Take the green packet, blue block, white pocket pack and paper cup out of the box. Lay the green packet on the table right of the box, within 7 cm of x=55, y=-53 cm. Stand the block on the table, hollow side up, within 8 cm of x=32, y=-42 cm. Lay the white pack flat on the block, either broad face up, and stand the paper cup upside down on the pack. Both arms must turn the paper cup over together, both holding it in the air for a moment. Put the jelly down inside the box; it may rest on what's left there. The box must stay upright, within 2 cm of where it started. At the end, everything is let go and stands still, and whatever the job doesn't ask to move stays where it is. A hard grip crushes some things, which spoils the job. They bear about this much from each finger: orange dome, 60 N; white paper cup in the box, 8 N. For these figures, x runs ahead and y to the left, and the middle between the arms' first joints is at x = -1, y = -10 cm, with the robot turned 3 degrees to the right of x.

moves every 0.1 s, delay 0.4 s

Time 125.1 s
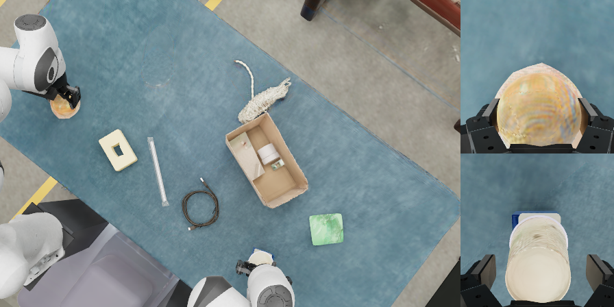C587 R523791189499600499406500534075e455664117 L377823309487591460405500531061e379679253

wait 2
R500490499 L500487500
R500481499 L500473500
R499472499 L500456500
R498472499 L499450500
R499471499499500500509 L499451499
R499469499499500500509 L499453499
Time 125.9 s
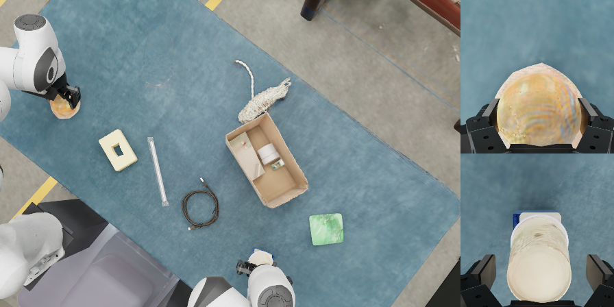C587 R523788189499600499406500534075e454664115 L377819309487591460405500531061e377676250

R499460499500500500507 L499459500
R499455499 L499465501
R499466499 L499482500
R498483499 L499494500
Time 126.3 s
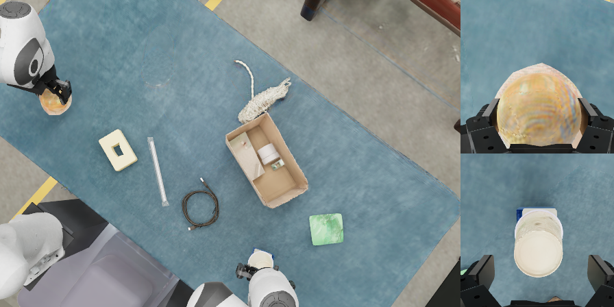C587 R523775189500600499406500534084e449666107 L377800309487591460405500531061e371670241

R498497499
R499495500
R499491500 L500498502
R498491499
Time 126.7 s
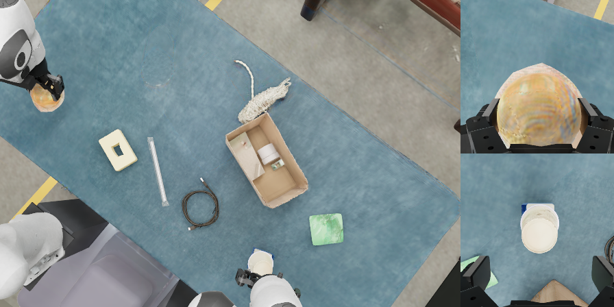C587 R523762189500600499406500534084e446667102 L377791309487591460405500531061e367667235

R498492499
R499496499
R499498500
hold
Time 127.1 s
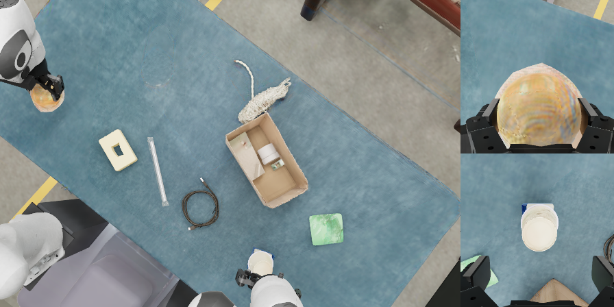C587 R523760189500600499406500534084e445667102 L377791309487591460405500531061e367667236

hold
L514497496501502499490
L527493492501504498490
L531492491502504498490
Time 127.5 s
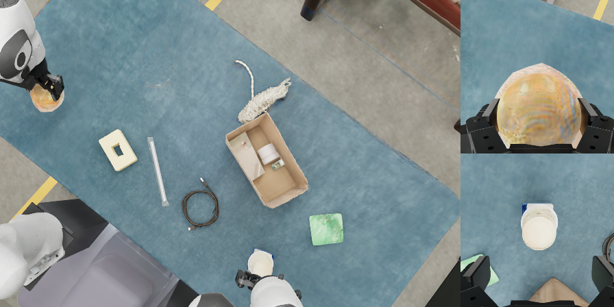C587 R523758189500600499406500534084e445668102 L377791309487591460405500531061e367667235

L528492491502503499490
L527493491502504498490
L534491490502505498490
L536491489502504498490
L533492490502504498490
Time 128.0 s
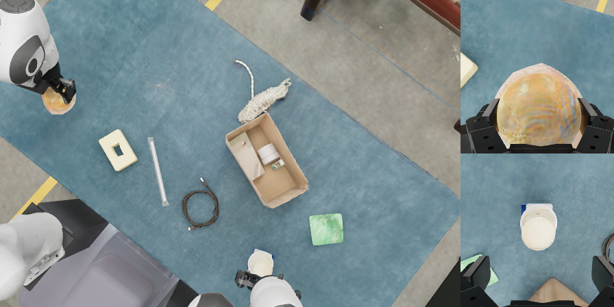C587 R523758189499600499406500534084e445668102 L387788307486591462407501536061e367667232

L533491490502504498490
L534490490503504498490
L534490490503504498490
L533491490502504498490
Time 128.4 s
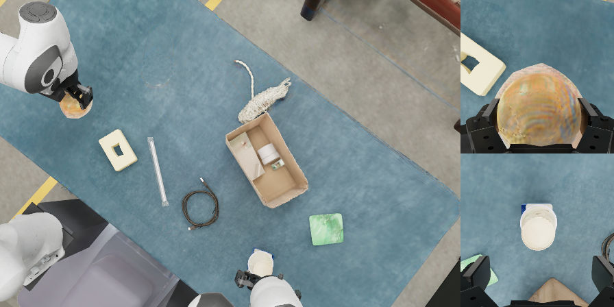C587 R523758189499600499406500534084e445668102 L400785303486593465409502542061e368666229

L534492491502504498490
L534491491502505498490
L534491491502505498490
L534492491502504498490
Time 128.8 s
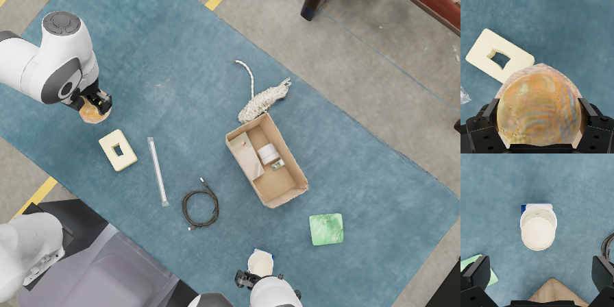C587 R523758189499600499406500534084e445668102 L414781298486594470413503548061e368665226

L534492491502504498490
L534493491502504499490
L534493491502504498490
L534494491501505498490
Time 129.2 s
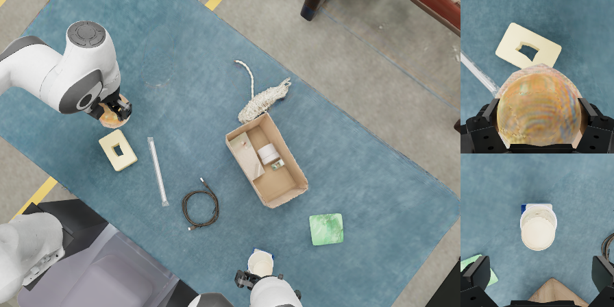C587 R523758189499600499406500534084e445668102 L428778294486595474416503555061e370665225

L534494491502505498490
L535495491502504499490
L536496491502504498490
L535497491502505498490
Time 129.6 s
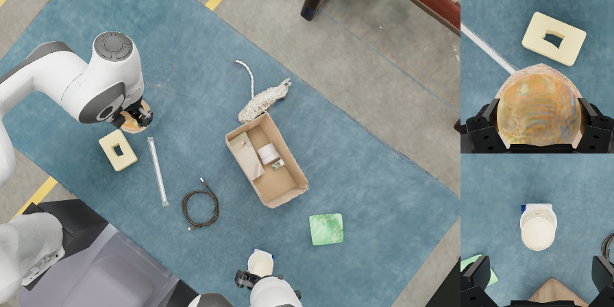C587 R523758189499600499406500534084e445668102 L444774289487597478421504561061e374666225

L535498492502504498490
L535499491502504498490
L535500491502505498490
L520500495501503499490
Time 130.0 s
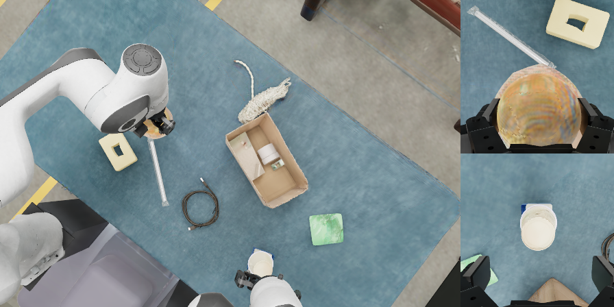C587 R523758189499600499406500534084e445668102 L456773286488597481425504566061e378667226

L520500495501502499490
L526499495502504499490
L538500491502505498490
L539501489502505499490
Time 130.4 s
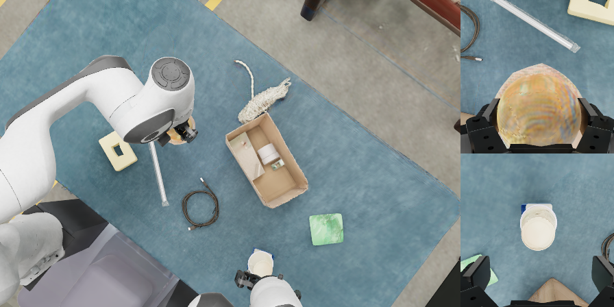C587 R523758189499600499406500534084e445668102 L470772281489598484430504571061e384669227

L534500493502504498490
L533498493503504498490
L535499491502505498490
L536500490502505498490
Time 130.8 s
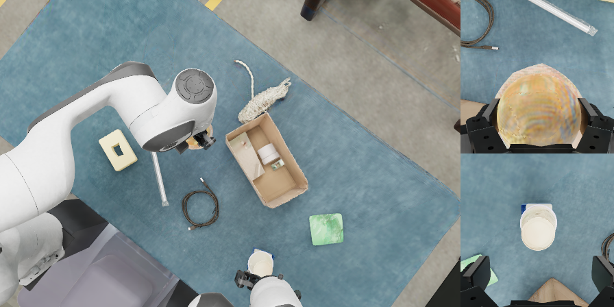C587 R523758189499600499406500534084e445668102 L483773277490599487435503576061e391672228

L536500492502505498490
L520499496
L520499495501502499490
L524499495501503499490
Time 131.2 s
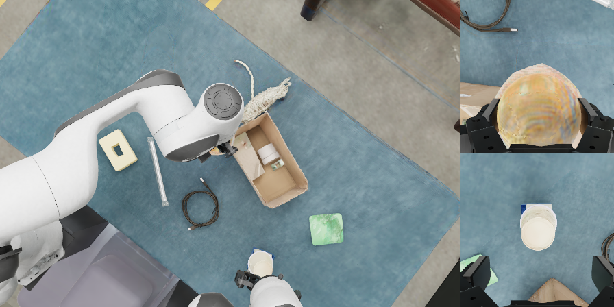C587 R523758189499600499406500534084e445668102 L496773274492599491440502580061e397675229

L532499493502504499490
L525500493501503499490
L517499497501502499490
L513497499501502499490
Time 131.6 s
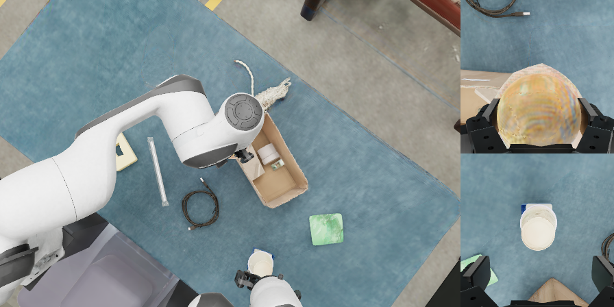C587 R523758189499600499406500534084e445668102 L507772271494600494445502584061e403679230

L513499496
L512500496500502499490
L508499499
L507499499
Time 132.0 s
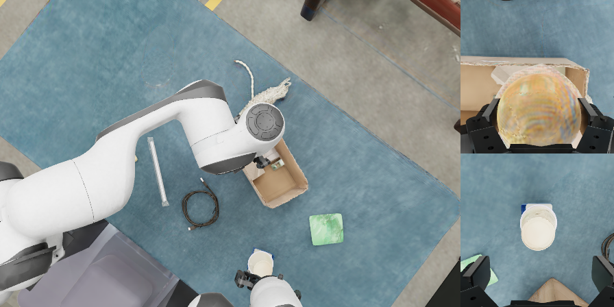C587 R523758189499600499406500534084e445668102 L515773269494600496448501585061e408683231

L507499498501501500490
L508500498
L508499498500501499490
L505499500
